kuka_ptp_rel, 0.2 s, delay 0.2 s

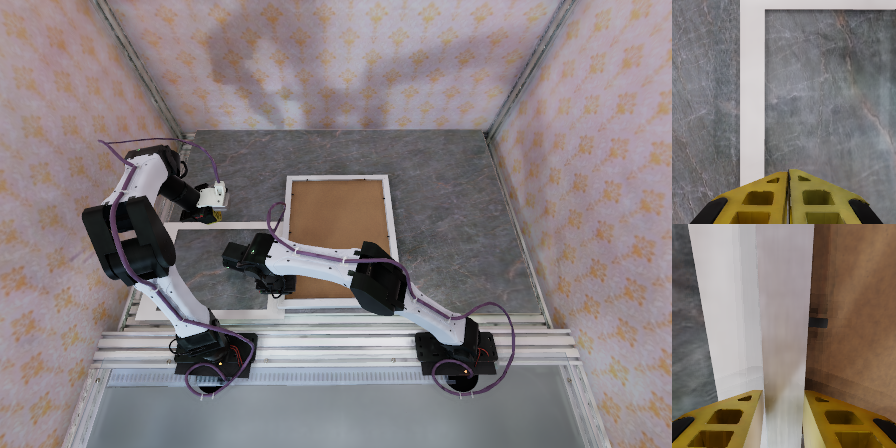R joints 72 142 126 -74 3 72, 149 150 32, 3 -2 -100, 0 -100 2, 17. L joints 20 108 86 -75 24 107, 328 332 111, -1 -41 -91, -100 -1 1, 0. Camera -112 3 852, 49 0 -87, 0 -100 0

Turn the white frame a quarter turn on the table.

R: PTP_REL {A1 0.40, A2 -2.09, A3 -3.20, A4 2.47, A5 0.25, A6 -1.86}
R: GRIP(0.0)
